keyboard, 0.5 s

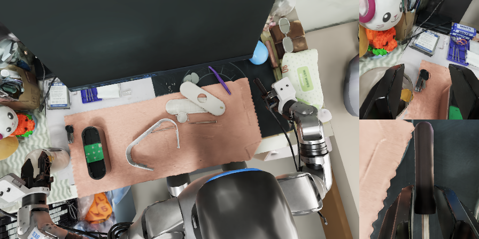R 302 715 146, -33 79 52, 85 1 53, 19. L -388 561 -59, -32 44 84, 88 -18 44, 45. Camera 743, 0 100 8, 100 0 0

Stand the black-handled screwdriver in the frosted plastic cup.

R> a168 r72 w4 i10 q24 j22 x19
